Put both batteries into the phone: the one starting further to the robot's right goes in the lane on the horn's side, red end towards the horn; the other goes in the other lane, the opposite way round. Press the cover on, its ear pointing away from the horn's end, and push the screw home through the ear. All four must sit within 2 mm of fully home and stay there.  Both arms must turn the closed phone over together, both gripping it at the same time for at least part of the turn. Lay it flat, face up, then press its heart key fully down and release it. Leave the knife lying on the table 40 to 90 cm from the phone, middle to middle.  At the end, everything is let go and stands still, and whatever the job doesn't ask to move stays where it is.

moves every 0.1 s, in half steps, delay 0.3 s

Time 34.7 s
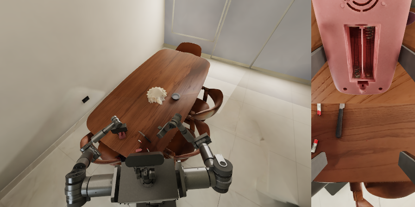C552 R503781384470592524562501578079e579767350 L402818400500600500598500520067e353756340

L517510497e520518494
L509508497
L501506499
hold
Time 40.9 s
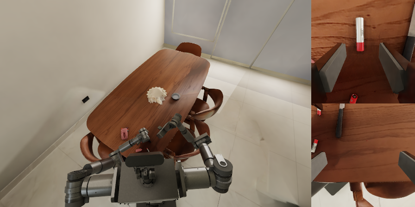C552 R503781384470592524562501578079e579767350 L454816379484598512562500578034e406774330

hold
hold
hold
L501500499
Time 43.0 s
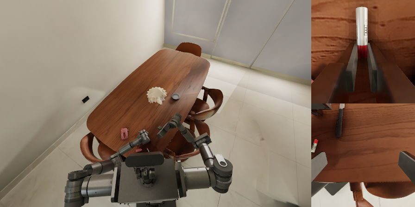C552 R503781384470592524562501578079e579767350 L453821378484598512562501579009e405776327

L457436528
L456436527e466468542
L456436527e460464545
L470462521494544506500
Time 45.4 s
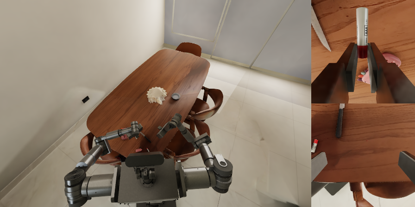C552 R503781384470592524562501578079e579767350 L439799386485598511420494441009e380748353

hold
hold
L497502503e496504499
L487506510497504497500e487508493
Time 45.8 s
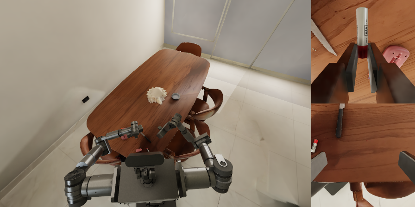C552 R503781384470592524562501578079e579767350 L439799387484598512413492451009e380749353

L476510521497510494500e477514489
L462514529497512494500e468520484
L447520535494512494500e462522479
L435522539496514493500e456524476
L426524539496514493500e452526471
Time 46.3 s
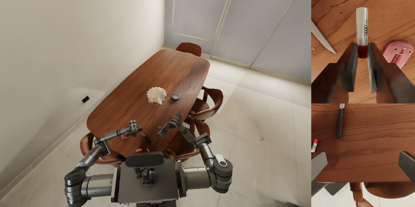C552 R503781384470592524562501578079e579767350 L435800390488599511410493457009e377751351

L419524538497514494500e453524470
L415522536500514497500e456522470
L418522531500512497500e459520470
L428518524500510497500e466516474
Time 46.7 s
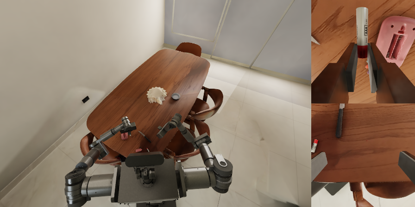C552 R503781384470592524562501578079e579767350 L422804398494599509405497470009e368756346

L443514517501508499500e475512480
L465508510e485508487
L484504501e494502494
hold
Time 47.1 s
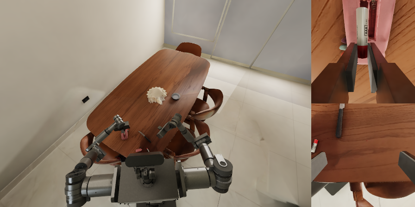C552 R503781384470592524562501578079e579767350 L407808405498599510402500480009e361759341

hold
hold
hold
L504512499e504506496
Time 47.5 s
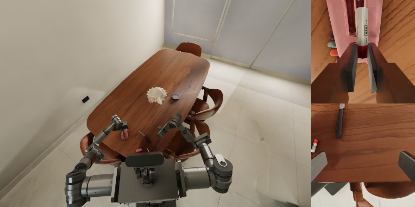C552 R503781384470592524562501578079e579767350 L403809406498599510402500480009e359761339

L511532494e509518489
L510536490500502500500e509520486
L507518493e504510493
L503504497
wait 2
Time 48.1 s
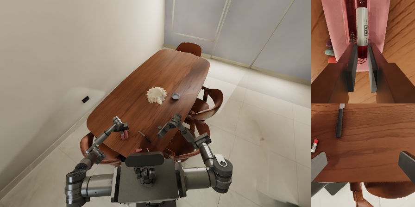C552 R503781384470592524562501578079e579767350 L404814405498599511402500480009e360763337

hold
L500506500
L499512501
L497510500499500501500
L500506497
L503502494
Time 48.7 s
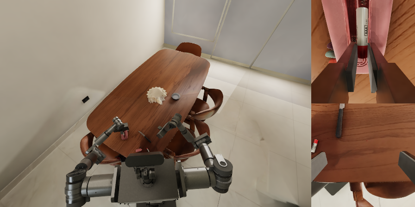C552 R503781384470592524562501578079e579767350 L405815405498599511402500481009e360763337

L501502493
L497502494
L497502497
hold
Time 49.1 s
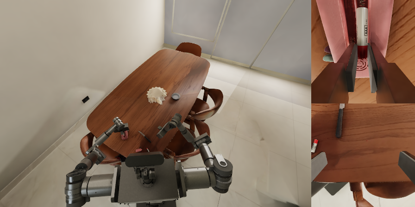C552 R503781384470592524562501578079e579767350 L405816404498599510402500481009e360764337

hold
L499500499500500500514
L499500499500500500507
hold
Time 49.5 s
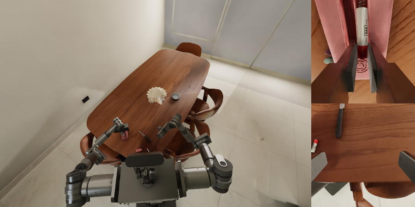C552 R503781384470592524562501578079e579767350 L405816404498599510402500481009e360764336

hold
hold
hold
hold
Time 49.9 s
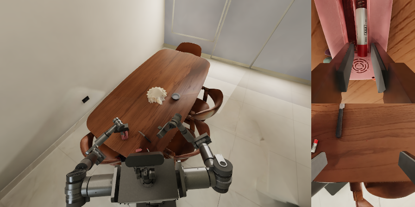C552 R503781384470592524562501578079e579767350 L405816404498599510402500481017e360764337

L501490499487500499500
L501480499473500496500
L507480507484500496500
L507488510
L506496503
L506498500
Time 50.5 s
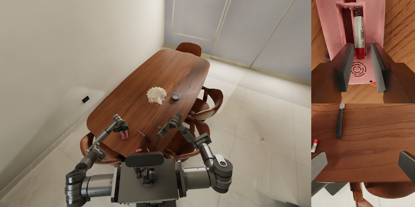C552 R503781384470592524562501578079e579767350 L405814403499600499402499481017e362761340

L506498500
hold
hold
hold
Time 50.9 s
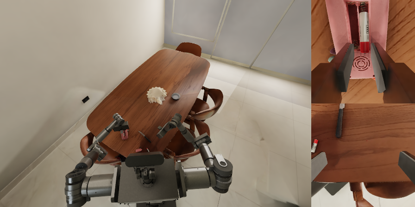C552 R503781384470592524562501578079e579767350 L406814403500600499402500481017e363760341

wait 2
L500506500500496500483
L501514499501492499483
L501512490
L499510482
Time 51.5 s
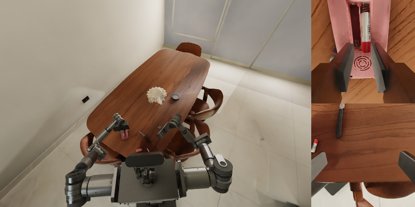C552 R503781384470592524562501578079e579767350 L406813404500600499402499481008e363760341

L500508486
L500508489
L504508493
L504508496
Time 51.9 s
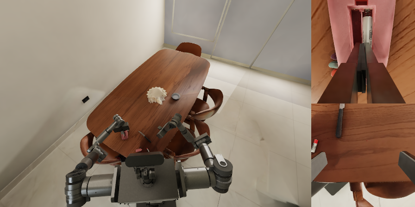C552 R503781384470592524562501578079e579767350 L407815402501600500402500478000e363762340

L500512497
L496518499
L496512499
hold
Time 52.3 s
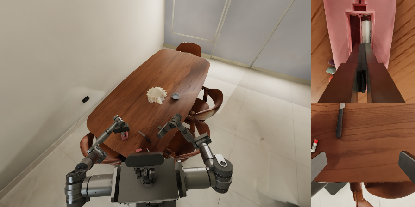C552 R503781384470592524562501578079e579767350 L407817400500600499402500478000e363763339

L499484499
L499466499
L499450501501500501532
L501438504501502501532
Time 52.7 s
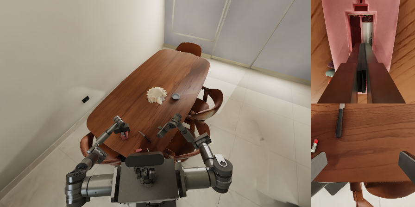C552 R503781384470592524562501578079e579767350 L407818400500600499402500478000e363763338

L501462504500502500516
L501488504
hold
hold
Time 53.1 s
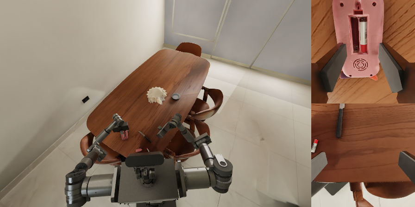C552 R503781384470592524562501578079e579767350 L406809400499600499402499479032e363760341

L510504496499498499500e504504499
L540512480497494497500e521510499
L578520462492488494500e540518497
L611526444487484493500e558522499
L632526431486482491500e572524496
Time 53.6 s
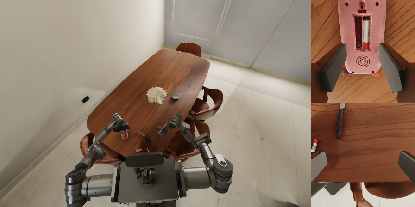C552 R503781384470592524562501578079e579767350 L408808400500600499403500477032e364760341

L645522419486482491500e579526492
L649514412484480493500e585524489
L642506407483482494500e586520488
L629498412483484494500e579516486
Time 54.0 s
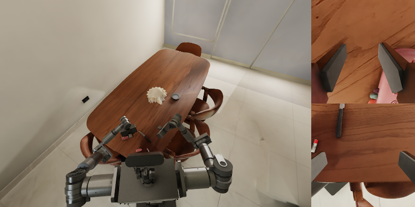C552 R503781384470592524562501578079e579767350 L432813387506599491407502462032e376764341

L608494424487486496500e567512485
L580492441492490497500e550508488
L550494462494494497500e530504493
L520496486e511502497
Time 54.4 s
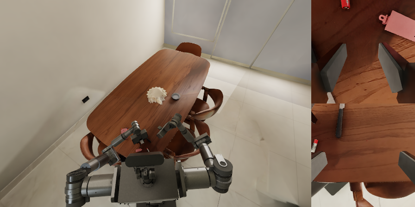C552 R503781384470592524562501578079e579767350 L460814369512597480414500448032e392768338

L503500497
hold
hold
hold
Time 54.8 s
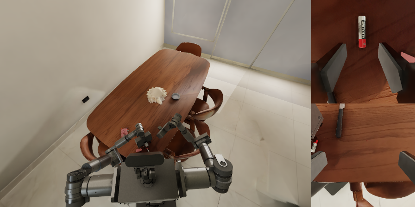C552 R503781384470592524562501578079e579767350 L468813362514596477416499445032e398769337

L503518500e503508492
L508552500501502499500e507522476
L509560497e509526472
L504532493e504514484
L501508496
hold
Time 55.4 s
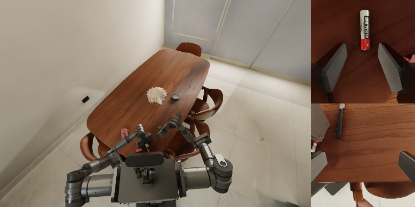C552 R503781384470592524562501578079e579767350 L469820363514597478416500446032e399771334

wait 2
L497502497
L494504497
L497504497500500500495
L499502499500500500495
L500500500500500500489
